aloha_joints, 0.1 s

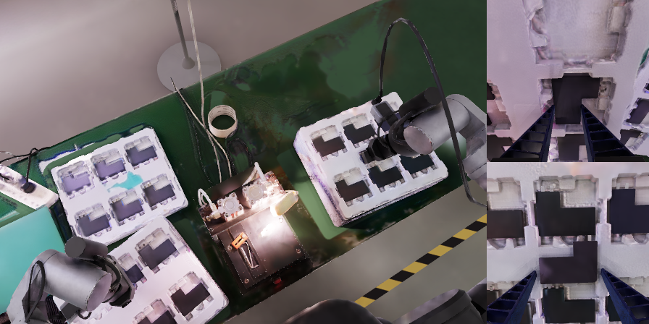R joints -4 -74 -2 -98 -71 77 -76, 336 -491 122, 26 -3 -97, -10 -100 0, 89. L joints -47 61 -44 -106 71 87 -61, 354 231 97, 0 0 -100, 98 20 0, 38. Camera 193 -5 997, 31 -17 -94, -47 -88 0
[-0.829, 1.070, -0.772, -1.843, 1.232, 1.519, -1.058, 0.37, -0.077, -1.291, -0.043, -1.710, -1.231, 1.339, -1.329, 0.86]

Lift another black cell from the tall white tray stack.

[-0.829, 1.070, -0.772, -1.843, 1.232, 1.519, -1.058, 0.28, -0.070, -1.288, -0.047, -1.714, -1.229, 1.334, -1.328, 0.91]
